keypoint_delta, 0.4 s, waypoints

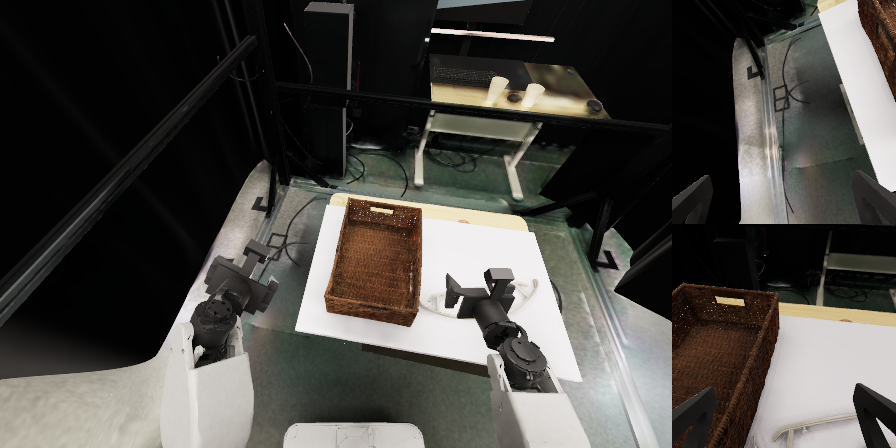R 310 595 288, -1 35 94, 100 2 0, 89. L -191 551 285, -1 63 78, 87 38 -30, 89. Base. Camera 849, 0 80 60, 100 0 0

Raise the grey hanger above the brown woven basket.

R500499500505502500496502500 L500501500500500500500499500 B513486522
